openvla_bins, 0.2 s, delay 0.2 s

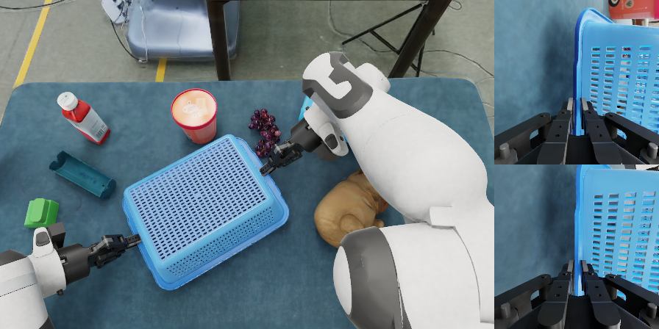R 52 11 843, -69 61 39, -53 -5 -85, 8. L -266 179 785, 73 -20 66, 45 -59 -67, 8. Camera 843, -3 -38 -92

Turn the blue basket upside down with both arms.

128 128 128 128 128 128 0 128 128 128 128 128 128 0
